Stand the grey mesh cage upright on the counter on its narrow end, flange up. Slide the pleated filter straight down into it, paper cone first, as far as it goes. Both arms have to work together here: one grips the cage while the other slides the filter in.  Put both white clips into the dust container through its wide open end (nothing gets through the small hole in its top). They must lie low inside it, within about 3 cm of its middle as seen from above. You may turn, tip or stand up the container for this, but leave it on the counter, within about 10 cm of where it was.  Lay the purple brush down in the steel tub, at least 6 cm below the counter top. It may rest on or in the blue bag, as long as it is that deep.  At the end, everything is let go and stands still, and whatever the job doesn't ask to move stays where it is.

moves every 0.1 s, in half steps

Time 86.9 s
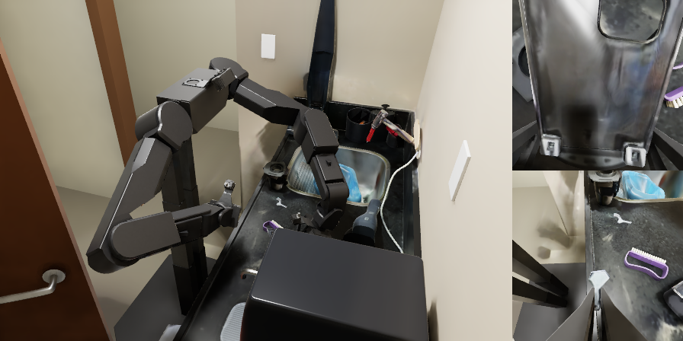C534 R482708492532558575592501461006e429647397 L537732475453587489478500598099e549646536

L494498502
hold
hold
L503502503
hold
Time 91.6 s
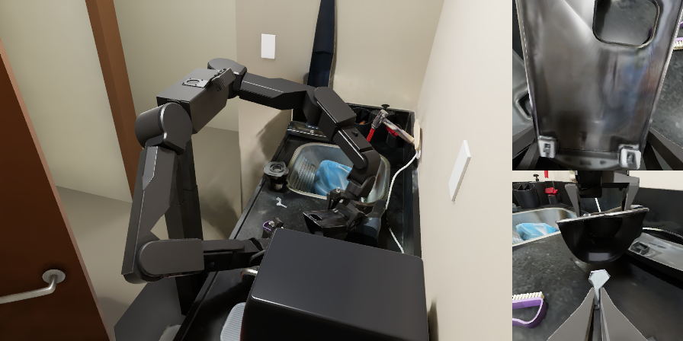C534 R532719470583521551552500415006e438669405 L568718490459587473445500584092e558633553

R501502497 L493502498
L492500497
L495502498
L497502499
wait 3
R527500515
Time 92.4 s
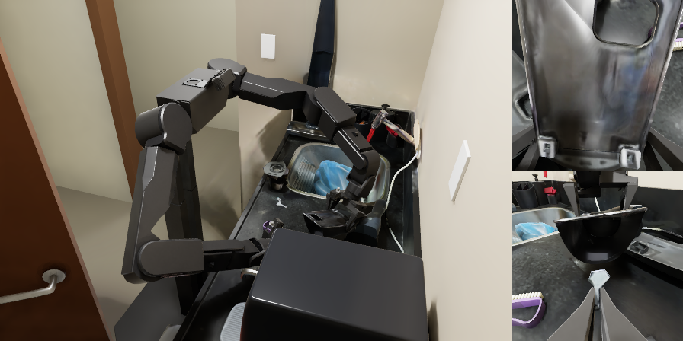C534 R532719470583522551552501414006e439670405 L567718490459587473445500584092e558633553

R552500529
R548492529
R554484522500498494495
R560494518
R558492516
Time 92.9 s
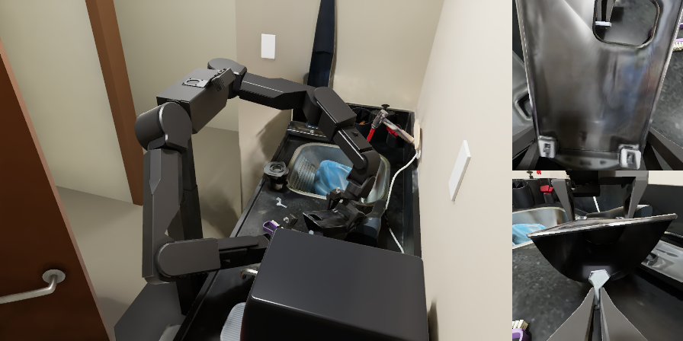C534 R542720476583523551552501414006e447675409 L567718490459587473445500584092e558633552

R551488526
R548496520499498498495
R550496519
R544496520
R538498515e527514520
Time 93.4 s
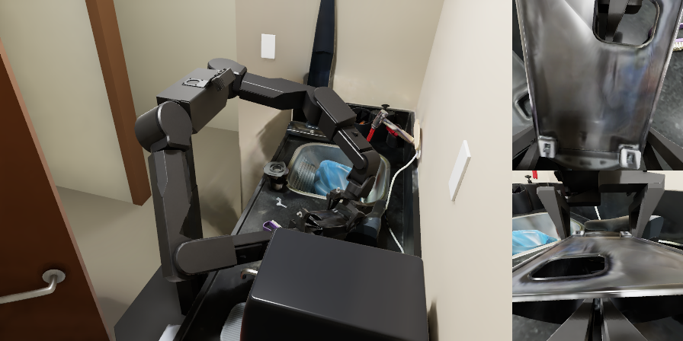C534 R553720483583520551552501415006e457680415 L567718490459587473445500584092e558633552

R540498515e527514520
R528494506
R511494502
R505492492495500498517
R505492492495500498517
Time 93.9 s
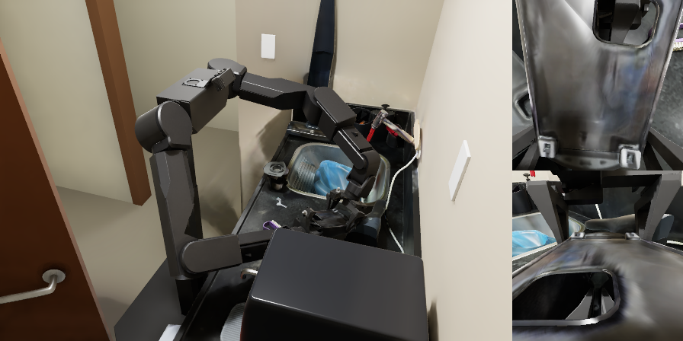C534 R557721486583521552553503415008e460682418 L567718490459587473445500584092e558633553

R504490494497498497514
R504490494
R503492492
R500498496
hold
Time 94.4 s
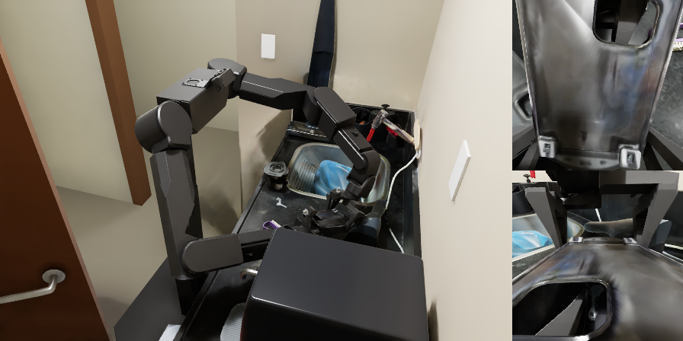C534 R558720486583521552553501415021e460681417 L567718490459587473445500584092e558633553

R500500496
R500500496
R476498481
R453496467
R436496460
R428498474
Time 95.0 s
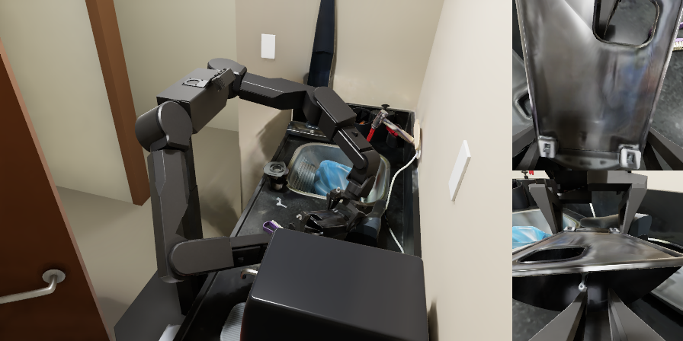C534 R551719477584522550552499414021e453677412 L568718490459587472445500583092e558633553

R427494483
R428492478
R433496476
R432496479503494501507e441478480
R429494482503486503507e445472480
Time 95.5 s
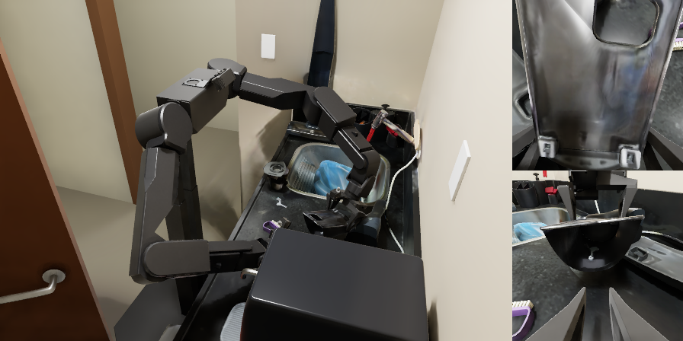C534 R535718470581522554555500417025e441671406 L568718490459587472445500583092e558633553

R442496483503488503505
R452490508501480502500
R448482543501466502500
R450472555500462500500
R454468554498462501500
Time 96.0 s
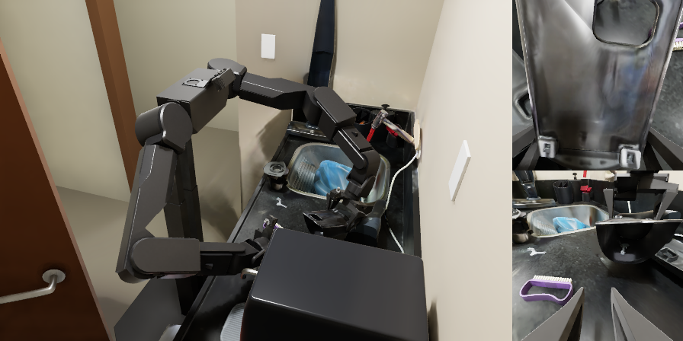C534 R523715474565524572574500433028e437664402 L568718490459587472445500583092e558633553

R458474563497462503500
R461478573497462503500
R478482553500476500500
R486484563500476500500
R481488584497468503500
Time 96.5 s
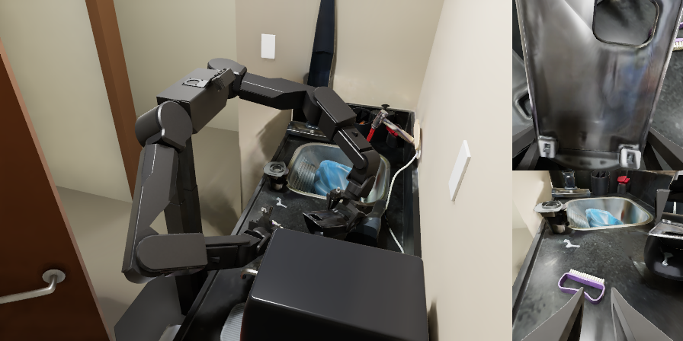C534 R516713484544532584588501453028e441662402 L568718490459587472445500583092e558633553

R488480582500472500500
R491482583498474501500
R487490584493472503500e552532523
R491482589498472501500e556534528
R495482594498474501500
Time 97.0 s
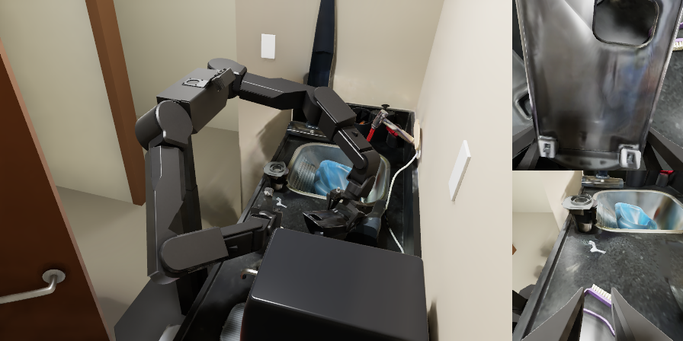C534 R514713501524540588596500473028e454667406 L568718490459587472445500583092e558633553

R501490587492472501500
R497490582494474502500
R503502580492474501500
R506514577485472501500
R513510561490480502500
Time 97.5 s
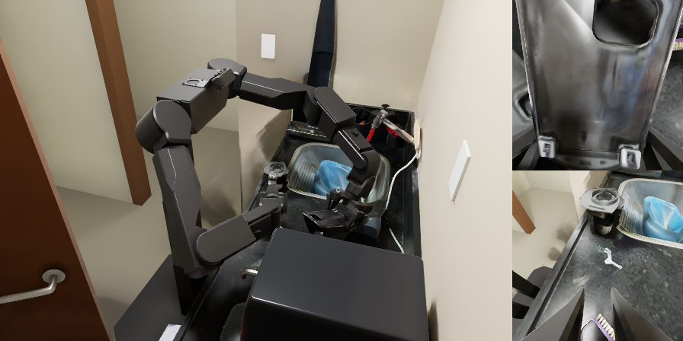C534 R514713518505551586600499495028e472671415 L568718490459587472445500583092e558633553

R517512560487478501500
R518530557479474502500
R520518552489482500500
R521520554487482499500
R522540545477476500500
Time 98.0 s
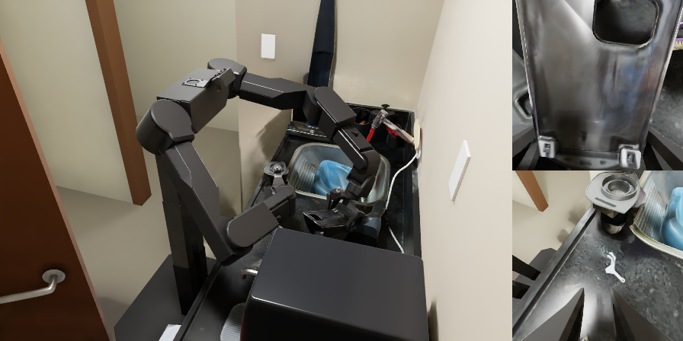C534 R518719528489564576599499514028e489670427 L568718490459587472445500583092e558633553

R525524542487484499500
R527520549486484497500e557502566
R521538539478480498500
R527526543486486497500
R518520540490484495500
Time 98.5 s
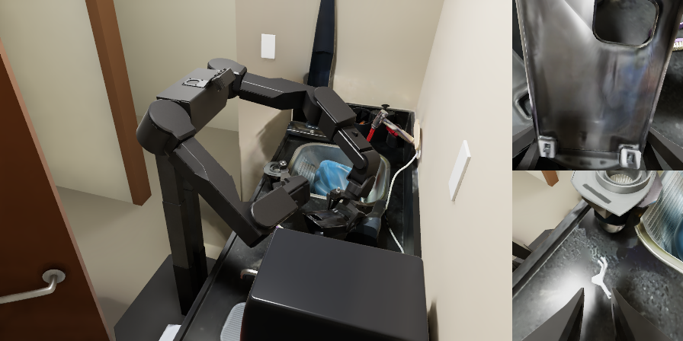C534 R524725538481574564596499530028e503668442 L568718490459587472445500583092e558633553

R512534521485484495500
R514536520484488497500
R509520529490488497500
R506518521492490497500
R502518512493492498500
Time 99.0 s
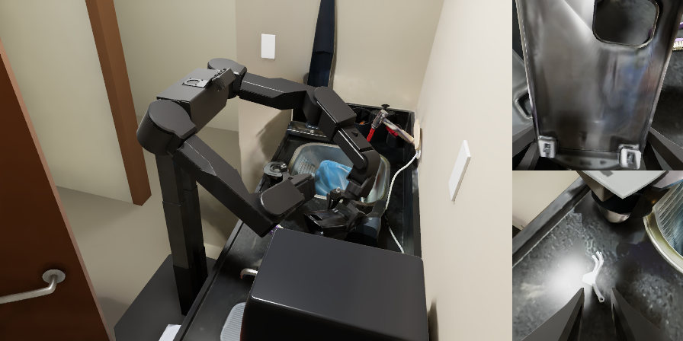C534 R526732539478581554592500539028e509667450 L568718490459587472445500583092e558633553

R500518511493492498500
R499514513495492498500
R497512516497492497500
R499514515495492498500
R497510514496494500500
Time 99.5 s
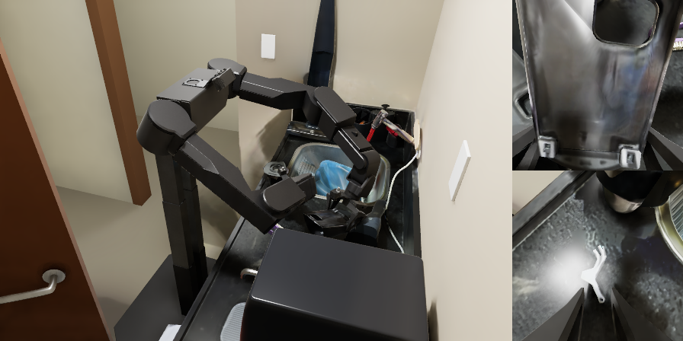C534 R526736539477584549590500543028e510667454 L568718490459587472445500583092e558633553

R497504516
R499500513
R500500511
R498500511
R496498512
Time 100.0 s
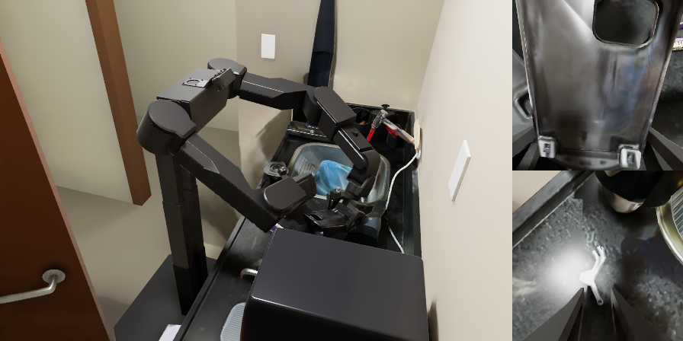C534 R526736540476584548590500544028e511667455 L568718490459587472445500583092e558633553

R497498510
R498500507
hold
hold
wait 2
R497510497
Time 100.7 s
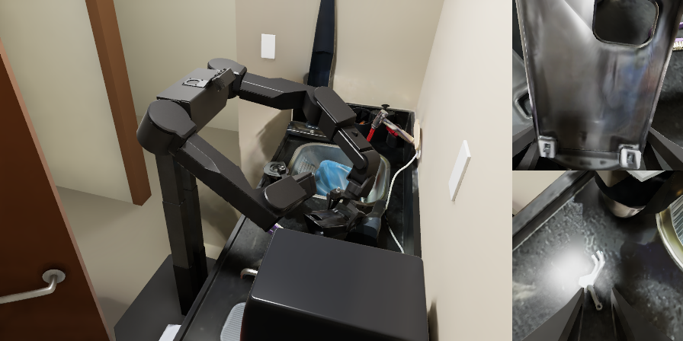C534 R526736541476584548590500545028e511667456 L568718490459587472445500583092e558633553

R495520491
R493522494
R492520495
R490522497
R491522499
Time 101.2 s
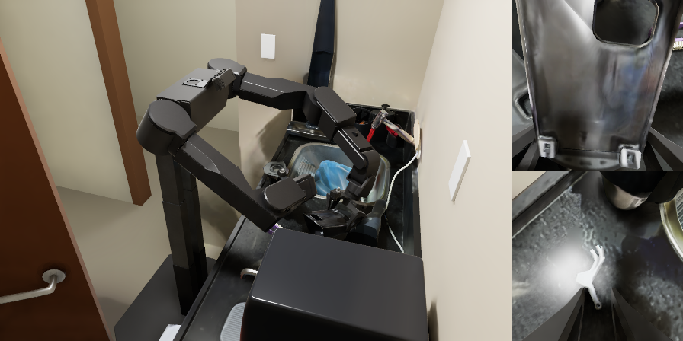C534 R527739540477585548589499545028e511668456 L568718490459587472445500583092e558633553

R491516499
R490510502
R491506504501502502495
R491506504501502502495
R490506502501500502494
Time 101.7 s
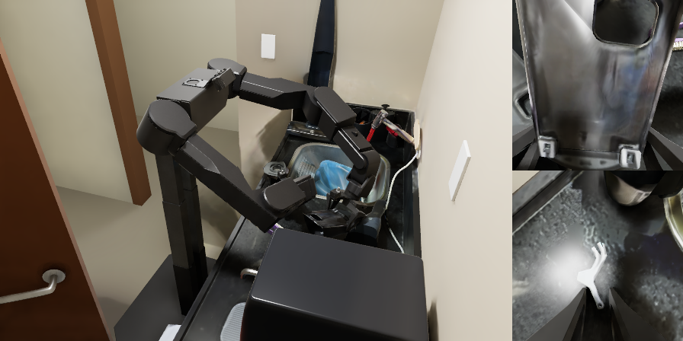C534 R526740540477585547589500545023e510668456 L568718490459587472445500583092e558633553

R491506504503502501494
R491506504503502501494
R490506502501500502494
R492506501501500502494
R493506503501502502494
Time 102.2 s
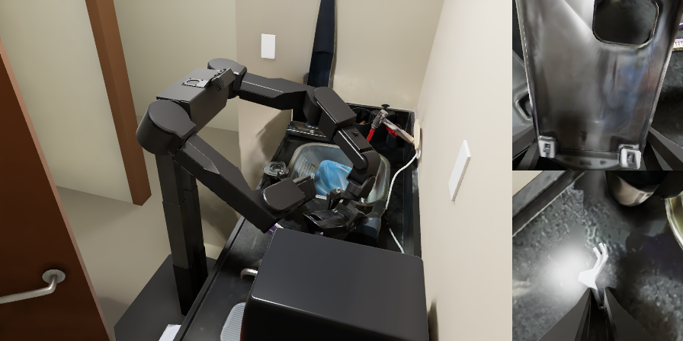C534 R526740539476585548589500545013e510668456 L567718490459587472445500584092e558633552

R494506502500502500495
R494506502
R493506503
R492506501
R492506501
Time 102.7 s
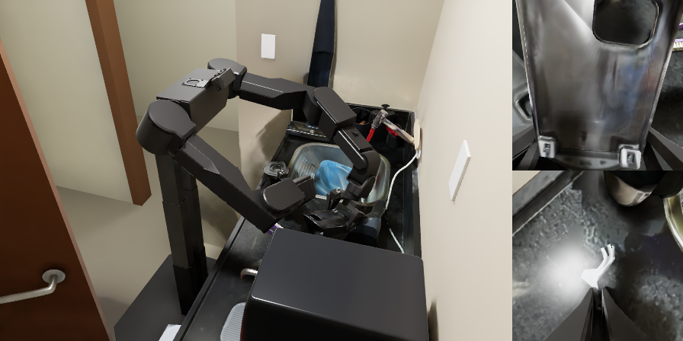C534 R526740540477585548590500544009e510668456 L567718490459587472445500584092e558633552

R492506501
R492506501501500502495
R492506501501500502495
R493506498501500502495
R493506498501500502495
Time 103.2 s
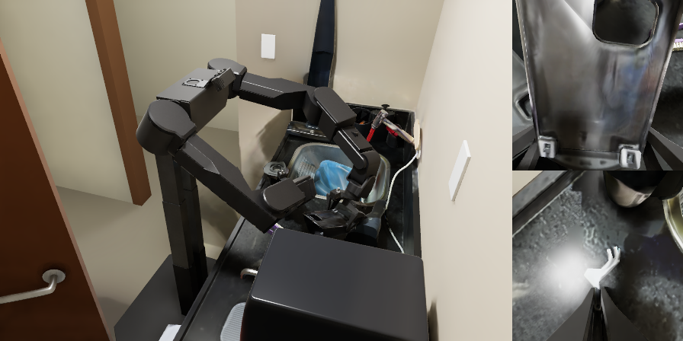C534 R526740540477584548590500544007e510669456 L567718490459587472445500584092e558633552

R493506498501500502495
R493506498500500500507
R495506498
R495476498501504502500
R495448498503508503500
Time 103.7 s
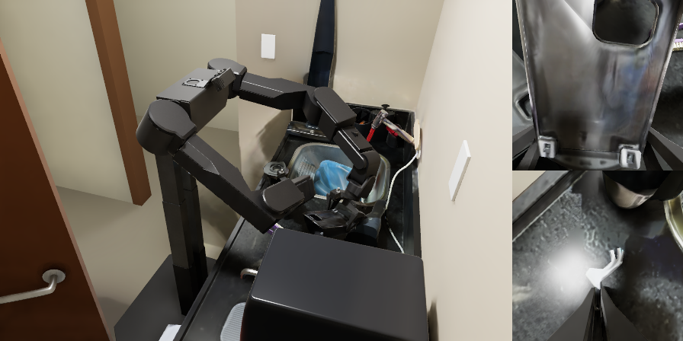C534 R525739540477585548591502542007e509669454 L567718490459587472445500584092e558633552

R496424484512520504500
R494408474518528502500
R485408456521530498500
R471412451522530500500
R459416449524528501500
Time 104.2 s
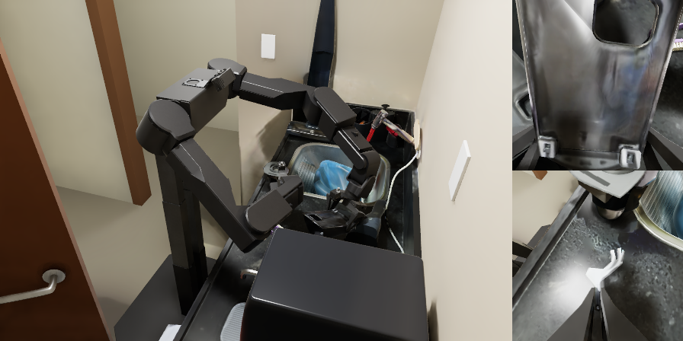C534 R521723532489577563599502515006e496669434 L567718490459587472445500584092e558633552

R455418449523528500500e402512407
R463422443523530498500e395510412
R465428443524530495500
R476440437521530494500
R481448433521528494500
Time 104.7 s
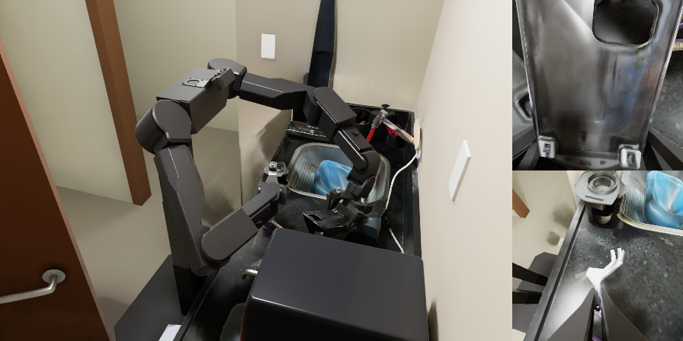C534 R513710517509564576599502487006e471670415 L567718490459587472445500584092e558633552

R490464452513518495500
R495472448510520494500
R502468444516524492500
R496478439509520495500
R505486434506522493500
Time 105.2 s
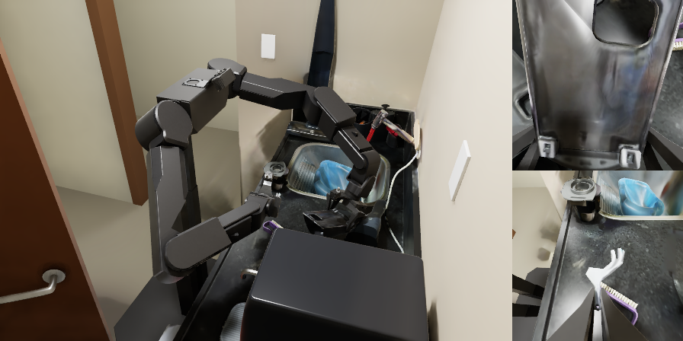C534 R511708504523558578595503470006e454667406 L568718490459587472445500583092e558633553

R510478436515524488500
R502488439510522492500
R510496430506524493500
R520490435513526489500
R518498440508522493500
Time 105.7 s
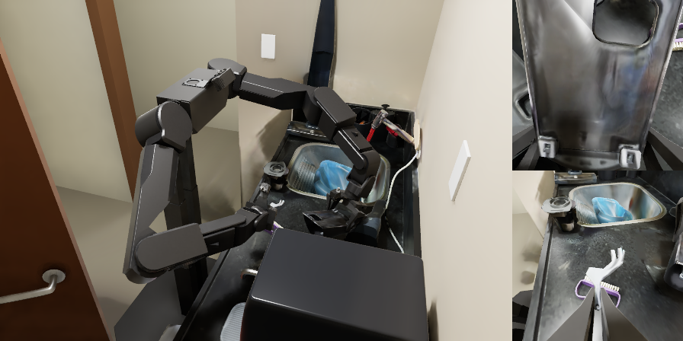C534 R512706490543544578587502451006e439662402 L567718490459587472445500584092e558633553

R522510434506524493500
R537512428511530489500
R529516435504524494500e468502501
R537524439502524493500e476512505
R551522442508528488500
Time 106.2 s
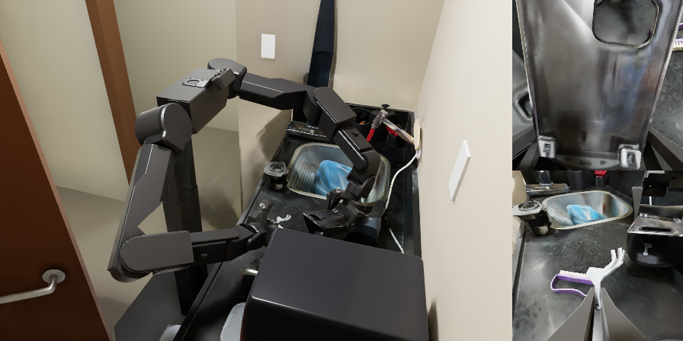C534 R517711478561535571575502434006e432663402 L567718490459587472445500584092e558633552

R543526449505524492500
R548526458507524491500
R558524461511528485500
R549524466506524489500
R555512494505520492500
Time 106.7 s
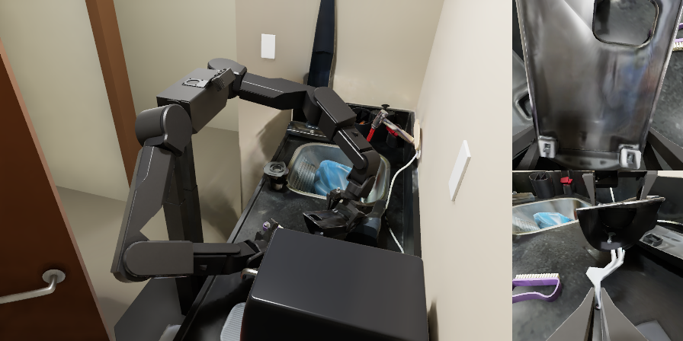C534 R525719469576528559561502421006e431669405 L567718490459587472445500584092e558633552

R573496513506520487500
R564488522508514488500
R558488527506506493500
R566488522500504496500
R566482515500504494500
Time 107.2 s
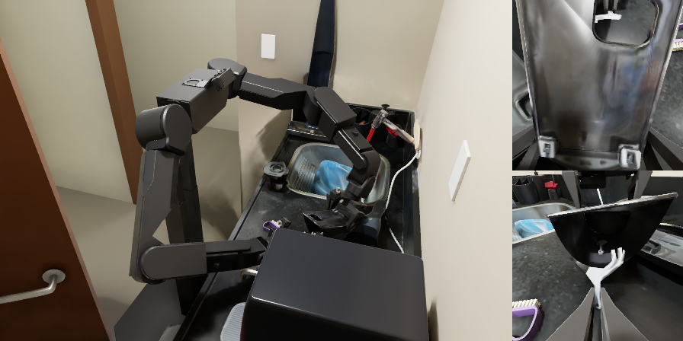C534 R536722475582525552553502415006e437679411 L567718490459587473445500584092e558633552

R572472526501502491500
R575480523500502494500
R563480514502502493500
R552480512502500493500e531518520
R544490509e527516520
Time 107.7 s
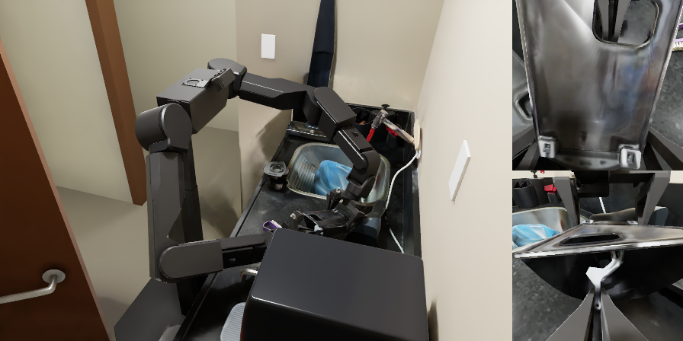C534 R548722482582523553554502416006e447685417 L567718490459587472445500584092e558633552

R555488509500504496500
R551488517
R542480503500502494500
R529478493500502494500
R521480488500504494516
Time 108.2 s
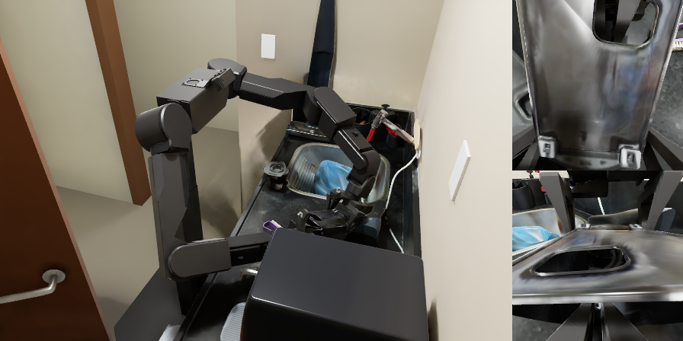C534 R553722485582523552554502416009e452688420 L567718490459587472445500584092e558633552

R522480490500502494516
R519480493500502496511
R518480491
R514480497
R509488501
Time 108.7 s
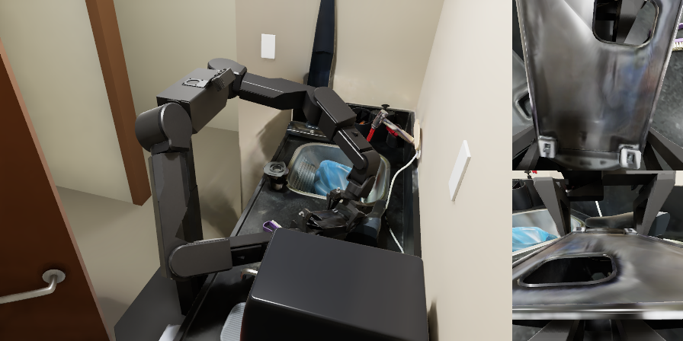C534 R555721484583522552553501415021e452688420 L567718490459587472445500584092e558633552

R507492502
R504494500
R502496499
R482494486
R463490476
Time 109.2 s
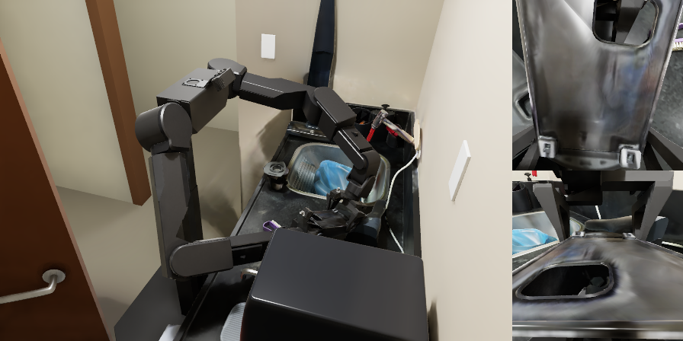C534 R555720484583521552553500415021e452687419 L567718490459587472445500584092e558633552

R446494465
R434502461
R433502466
R440496472
R446498476
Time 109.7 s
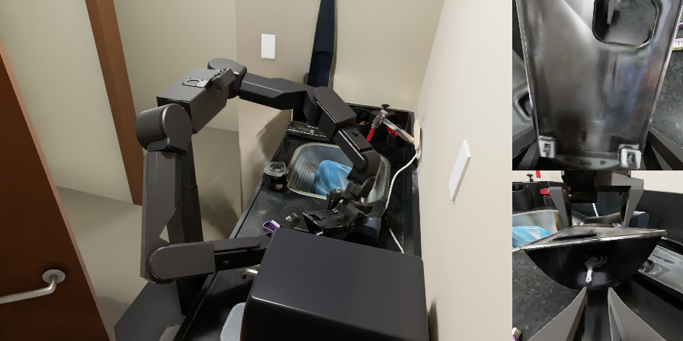C534 R544718475584521551552500415021e441682413 L568718490459587472445500584092e558633553

R458500484
R463502486
R465500488
R467502487
R470502490
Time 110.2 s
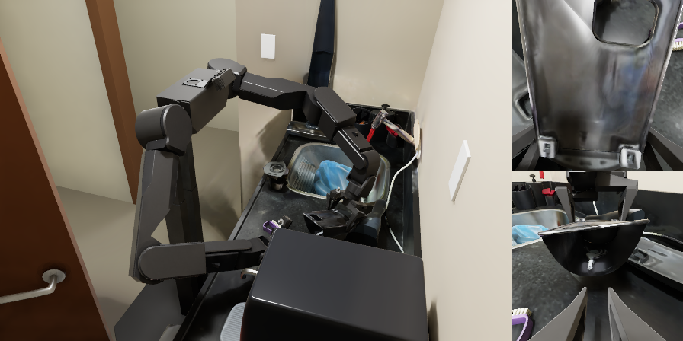C534 R538718472584521551552500415021e436679411 L568718490459587472445500584092e558633553

R471500492
R471502492
R470502490
R473502491
R479502495
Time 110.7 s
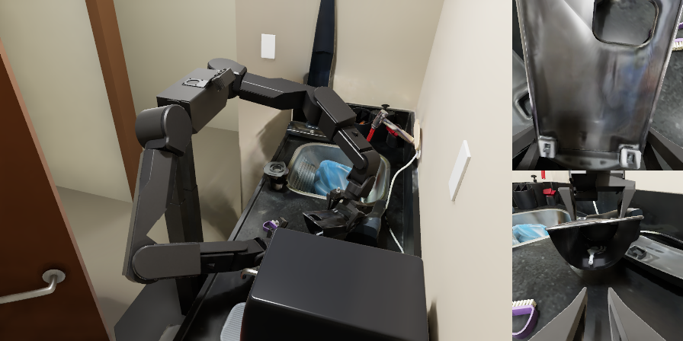C534 R535718470584521551552500415021e434677410 L568718490459587472445500584092e558633553

R485502499
R485502501
R487502501
R487502501
R489504498
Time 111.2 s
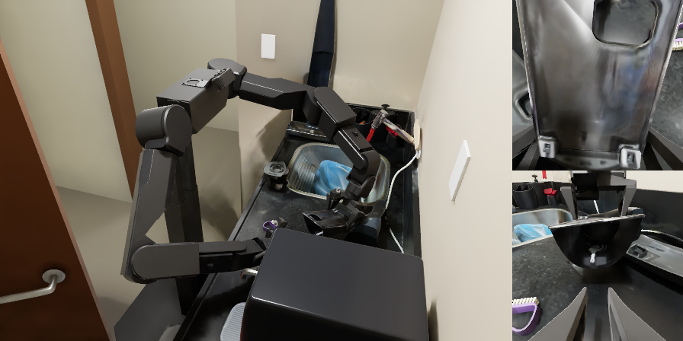C534 R534718470583521551552500415021e433677409 L568718490459587472445500584092e558633553

R493502498
hold
hold
hold
hold
R480490488495500508540
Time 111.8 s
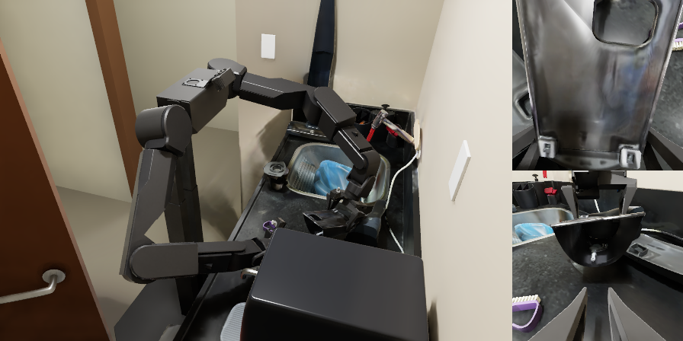C534 R533718470583521551552500415021e432676409 L568718490459587472445500584092e558633553

R461478476487500518540
R458450475483498522540 L477504491
R470430488483498524540 L456508480500496500490
R487430505489496511533 L452506482
R493422505488496509517 L443512485498500505490
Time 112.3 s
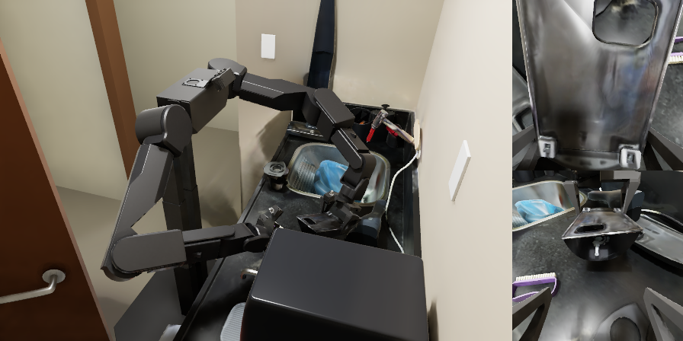C534 R524709465574547547552502415097e426662402 L562719486461588472443500582092e558635554

R485430495484500521505 L442512482499496503490
R492426495487498511500 L445508485
R493428498488496509500 L442518483498500505490
R489436498487498516500 L442526482499496503490
R499446496491498504500 L453542490
